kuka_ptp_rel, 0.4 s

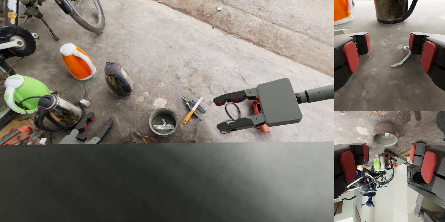R joints 149 -26 -13 71 -19 62 55, 425 -245 255, 1 85 -53, -100 2 1, 106. L joints -70 -92 59 -54 -117 56 145, 495 394 30, 89 -29 -35, -35 -93 -10, 106. Torso joints 15. Base. Camera 139 1 932, 41 -1 -91, -1 -100 0

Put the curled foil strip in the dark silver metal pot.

L: PTP_REL {A1 0.85, A2 -2.96, A3 -1.42, A4 -1.79, A5 -0.81, A6 -1.60, A7 1.06}
L: GRIP(106.0)
